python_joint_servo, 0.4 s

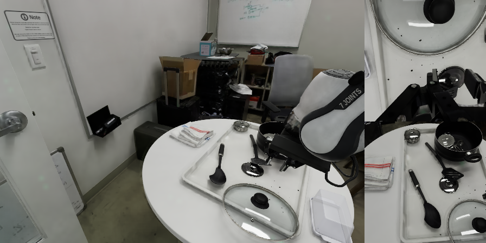R joints 41 37 -26 -133 48 176 55, 539 39 174, 23 -12 -97, 96 20 20, 41. Camera 434 606 598, 61 -64 -47, -72 -69 -1
arm.servo_j([0.719, 0.648, -0.447, -2.319, 0.830, 3.064, 0.957])
arm.gripper.move(0.041)

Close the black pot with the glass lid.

arm.servo_j([0.524, 0.584, -0.318, -2.256, 0.638, 2.891, 0.509])
arm.gripper.move(0.051)
